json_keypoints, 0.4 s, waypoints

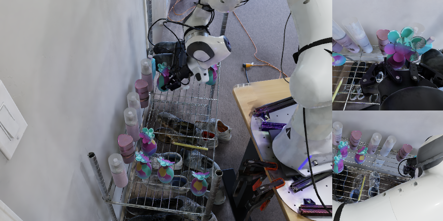R 382 -473 -97, 69 -14 -71, -18 -98 3, 62. Camera 448 477 856, -5 -64 -77, -100 8 -1
{"arm": {"points": [299.2, -456.2, -12.0, 389.7, -432.7, -97.7, 375.3, -513.9, -95.6]}}

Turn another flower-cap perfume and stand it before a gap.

{"arm": {"points": [310.0, -468.7, -71.8, 396.9, -459.2, -156.6, 391.0, -501.3, -156.8]}}
